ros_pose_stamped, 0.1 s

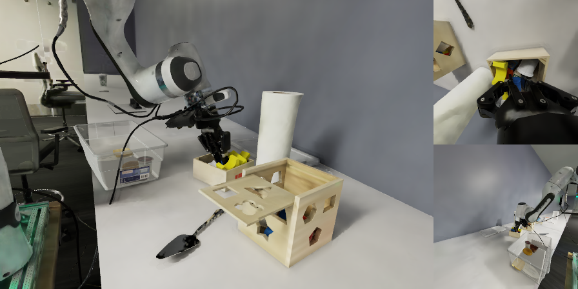R 561 41 59, 30 -23 -93, -19 94 -29, 29. Camera 209 -628 359, 42 85 -31, 90 -43 5
pose: {position: {x: 0.5613, y: 0.0414, z: 0.0590}, orientation: {x: -0.116, y: 0.974, z: -0.133, w: 0.140}}
gripper: {position: 0.0286}

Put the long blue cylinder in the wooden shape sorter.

pose: {position: {x: 0.5555, y: 0.0456, z: 0.0730}, orientation: {x: -0.153, y: 0.969, z: -0.127, w: 0.144}}
gripper: {position: 0.0004}
